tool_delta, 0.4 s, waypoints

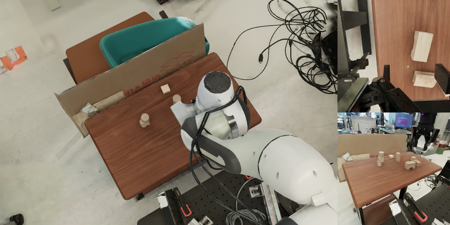R 124 1184 338, -1 100 -5, -49 4 87, 62. Camera 1331, 0 95 31, 100 0 0

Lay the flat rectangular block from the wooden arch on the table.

R502527521496497518499
